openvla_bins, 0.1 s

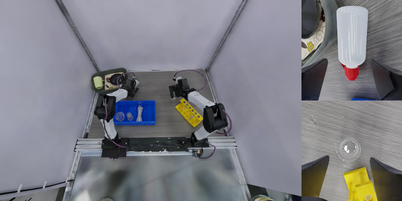R 214 -62 1011, -17 -20 96, 95 -27 12, 82. L -218 -88 1098, -16 -24 96, 80 53 26, 84. Camera 966, -3 -50 -87

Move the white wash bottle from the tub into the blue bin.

128 128 128 128 128 128 242 127 128 130 127 127 128 248
